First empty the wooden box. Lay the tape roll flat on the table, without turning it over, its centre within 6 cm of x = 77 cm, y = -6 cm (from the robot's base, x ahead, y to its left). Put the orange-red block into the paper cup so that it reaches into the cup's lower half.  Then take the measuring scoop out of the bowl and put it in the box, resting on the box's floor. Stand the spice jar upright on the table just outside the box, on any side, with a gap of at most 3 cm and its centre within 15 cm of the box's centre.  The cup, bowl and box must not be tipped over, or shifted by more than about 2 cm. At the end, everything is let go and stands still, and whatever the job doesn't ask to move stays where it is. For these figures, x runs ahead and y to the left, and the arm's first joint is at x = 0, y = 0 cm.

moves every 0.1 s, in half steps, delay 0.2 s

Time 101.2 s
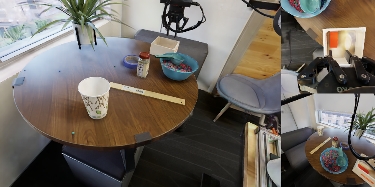C542 R548575445502599490409506541040e616519355

R492556490508494484500
R492554498506498492500
R496552506
R500548510506502502500
R498542512506504504500
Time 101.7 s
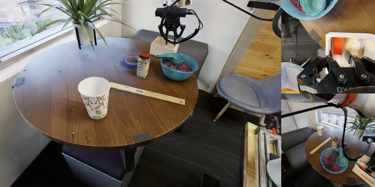C542 R549584440516598492408518536040e613518353

R498536508504502504500
R496532506504504504500
R496532506504504504500
R494522508504504504500
R492514508504504504500
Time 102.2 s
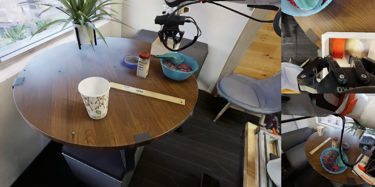C542 R550592441517598492408518536040e613518352

R490506510506504510500
R490504512508504514500
R488502510510504518494
R486502506508504520494
R484500502506504520462
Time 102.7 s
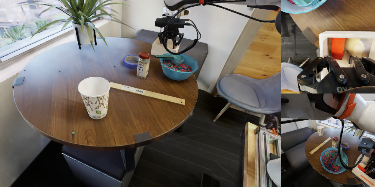C542 R550594442516599494408517536040e614517352

R478500498504502520467
R478500496502502518469
R478502496502502516470
R478502496500502514470
R478502496500502512470
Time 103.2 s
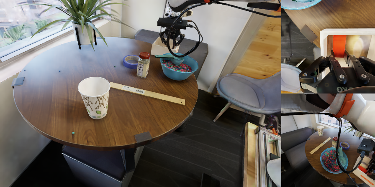C542 R551594443510599498408510537030e617512350

R476502498500502512490
R480502500500502510490
R488502500500502506490
R494502500
R496502500
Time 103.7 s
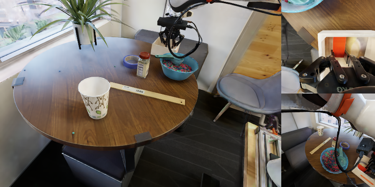C542 R548594443505600498407506537030e618510349

R496502500
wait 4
R498482506
R498464510
R498432512500498500490
R498406512
R496372500498490502490
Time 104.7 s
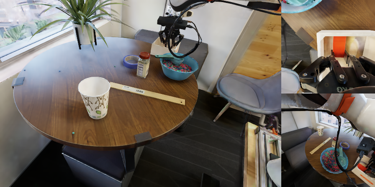C542 R547593443504600499407504538029e618510349

R492348490498484502490
R482334468500474506490
R473332450502466508490
R457350422504454512490
R447368397506444512490
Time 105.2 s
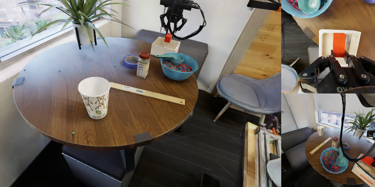C542 R544571442500600500405500532029e619507347

R439400375510434514490
R437428361514428514490
R436456355520424516490
R440476353524422518490
R442490351530420518490
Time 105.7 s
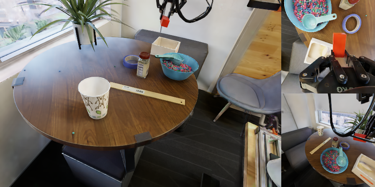C542 R528548423487599504401487496029e623497336

R446498351534418518490
R446504353536420516490
R446504353538422516490
R444506357538428514490
R439506361538434512490
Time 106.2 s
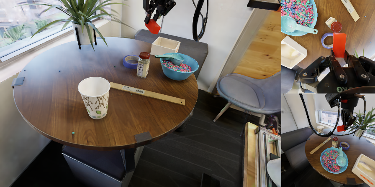C542 R511547394470595510418480446029e630486320

R435506363536444510490
R429506367534450510490
R427506371532458508490
R423508375530462506490
R421508379526470504490
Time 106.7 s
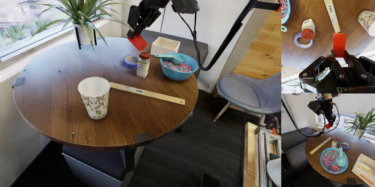C542 R497549367458590513443485419029e634482310

R417510385522476504490
R417510397518484504490
R417512411514488504490
R423508431512492504490
R427502447510494504490
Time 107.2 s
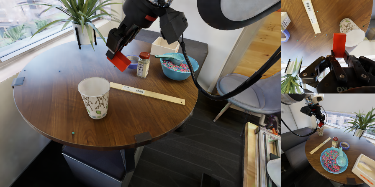C542 R484554337453587516461496408029e630483306

R434496467508496504490
R442492481506498504490
R454488500506500504490
R462484510506500504490
R470484518506500504490
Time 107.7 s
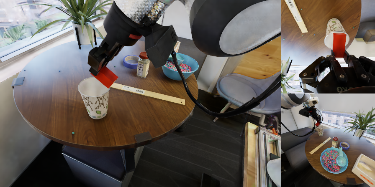C542 R477557325452586517465498406029e625485306

R472482520
R474482520
R474484520
R478486516
R484492512
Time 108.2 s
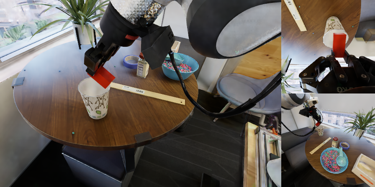C542 R475556325451585517465499406029e624485307

R490496506
hold
hold
R506500498
R508500500
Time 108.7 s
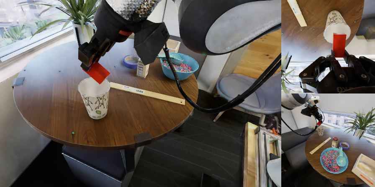C542 R472555327449584519465500406029e622487308

R508500500
R508500502
R508500500
R508500500
R506498500
R506498500
R506498500
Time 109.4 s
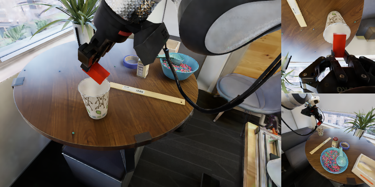C542 R472555326450584519465500406029e622487308

R504498500
R504498500
hold
hold
hold
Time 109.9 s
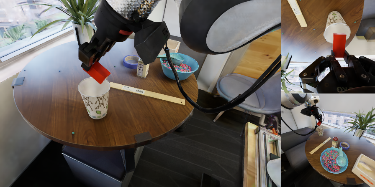C542 R472555326450585519465500406029e622487308

R502504498
R496522500502500508490
R488540502506500518490
R484560502506500518490
R484576500504498516490
R486576496500498510490
R484572496500496508490
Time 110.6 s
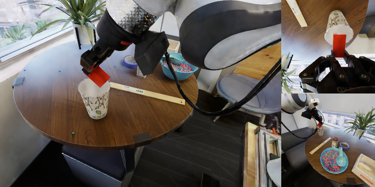C542 R472560327447582522464501407029e622487308

R482560494498496508490
R482550494498496508490
R482544494498496506490
R484542494498498506490
R482530492498498506490
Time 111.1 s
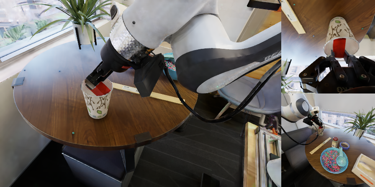C542 R472572328445581523463502407030e619488309

R482520492498496506490
R482510492498496506490
R484504492498496506490
R484504492498496506490
R484504492498496506490
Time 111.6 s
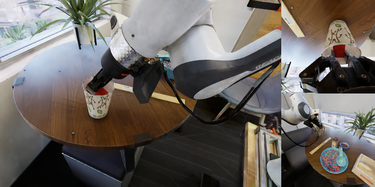C542 R472576328446581523463501407029e617489310

R486506494498496506490
R490506498
R494504500
hold
hold
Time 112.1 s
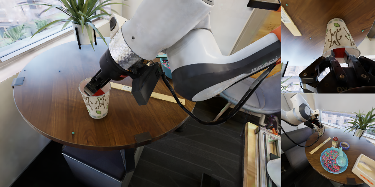C542 R470576327443579521465500406029e616490310

R500496500
R500496500
R500496500
R500496500
R500496500
R500496500
R500496500
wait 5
R502500500500500498514
R502500500500500498506
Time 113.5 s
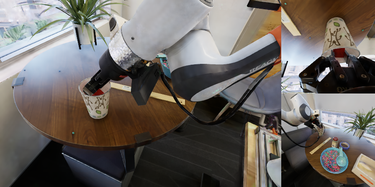C542 R470576327442579521465499406029e616490310

R502500500500500498506
hold
R508484500
R512466500
R522442508500498496500
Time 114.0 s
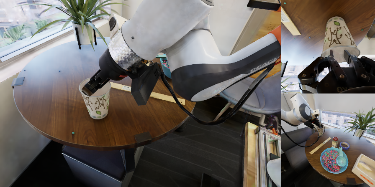C542 R469576327442579521465499406035e617490310

R530424516500496494500
R559422549502490492500
R585426575502484488500
R609448599502480486500
R625470609502478486500
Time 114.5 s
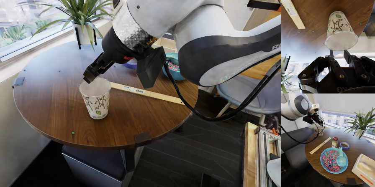C542 R471566328442579520466499406035e621487309

R627490603502476486500
R623502593502474486500
R623508593500468484500
R623512599500462484500
R627514609500458486500
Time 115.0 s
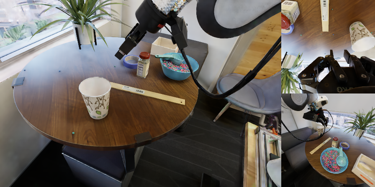C542 R491557351447584513479502402035e635482306

R629516615498456488500
R629522617498458490500
R625526615498462492500
R617530613498468496500
R609530609496472498500
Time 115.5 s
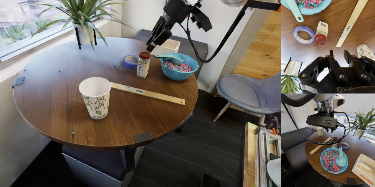C542 R515560373454589501502502400035e641480306

R595530601496478500500
R583530595496482502500
R563528581496486502496
R547526571498488504500
R529522556498490504500
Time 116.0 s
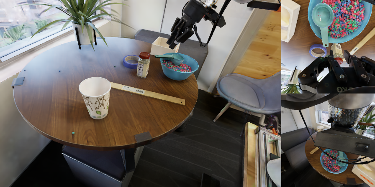C542 R537565393458591495515501401035e644480310

R520516544498492506500
R506510530498494506500
R496506520498496506500
R490502512498496504500
R488502510498496504500
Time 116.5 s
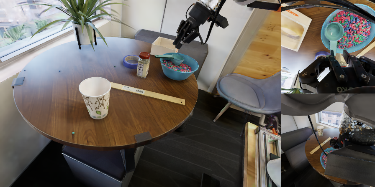C542 R545569401459591494518501402031e643481313

R488502510498496504500
R490504510498496504500
R490504508498496504500
R494504508
R498502506
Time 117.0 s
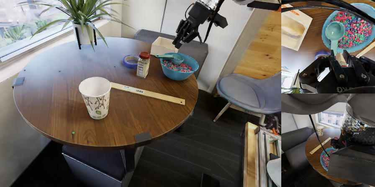C542 R544569402458591493519501402031e643481314

hold
hold
R502496496
R502498496
R502498496
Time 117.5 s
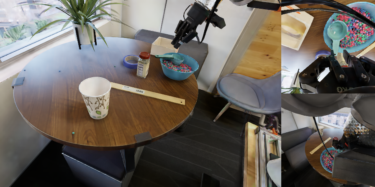C542 R543569403457590492520500402031e642482316

R502498496
R502498496
R502498496
R502498496
R496520496
R492542494
R486560494
R482574496
R480572502
R480566506
R482556506
R482548506
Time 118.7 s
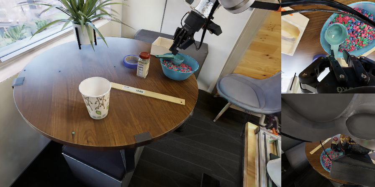C542 R542577401458590489521498402031e640482318

R486534506
R490530502
R490528502
R490528502
R492528502502502500469
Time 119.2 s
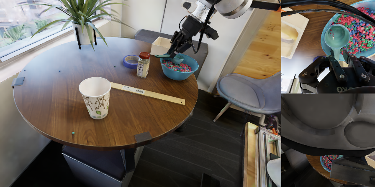C542 R541581402457590490520499402031e639483319

R496528500500500500469
R498526496498500500472
R500528492498500498481
R504530494498500496490
R506524498
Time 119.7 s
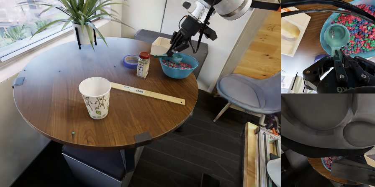C542 R539580402455589492519501402010e639483319

R508522500
R508522500
R508522500
R508522500
R508522500
R508522500
R508522500
R508522500
R508522500
R504500500
R502476498
R506464500
R512452500
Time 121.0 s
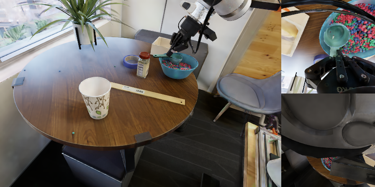C542 R539581402455589492520501402000e639483319

R514446504
R516438508
R516444508500502496536
R518452508500502496536
R516460506500502496533
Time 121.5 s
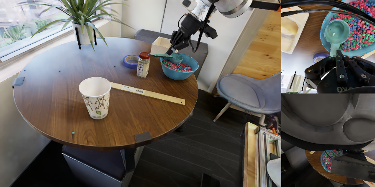C542 R538579401455589491521501402000e639483319

R516466506500502494524
R516468506500502494515
R514466506498502494507
R512468506
R508476504
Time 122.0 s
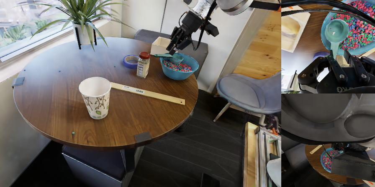C542 R539576401456589491521500402036e640483318

R506490502
hold
R500506500
R498508500
R498508500
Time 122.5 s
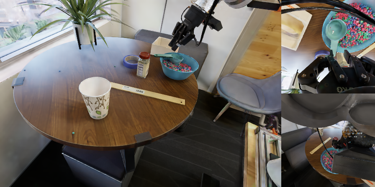C542 R541572402457590491520500402036e641482317

R498508500
R498506500
R498506500
R498504500
hold
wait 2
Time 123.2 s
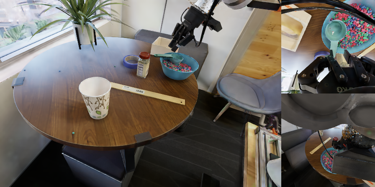C542 R541573402458590491520499402036e640482317

hold
R496506502502502510500
R494516504500502516500
R494520504498504526500
R496524506498504534500
R498524508498506532500
R500526510500504530500
R500518508502504520500
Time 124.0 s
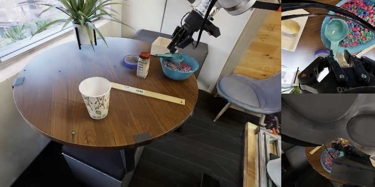C542 R540575402450586489518498402036e641482318

R498510506502502512500
R498502506504502508500
R496496506504500506500
R496496504504500506500
R496496504504500506500
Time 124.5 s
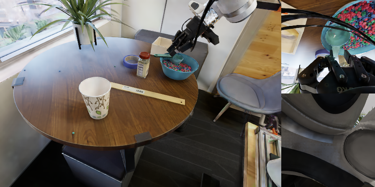C542 R540578402441580489517498401036e641482318

R498498504
hold
hold
hold
hold
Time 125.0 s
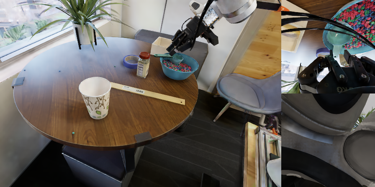C542 R539578403439579490517500401036e641482318

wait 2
R502504498
R502510498
R502514498
R500518498
R498518498
R496518498
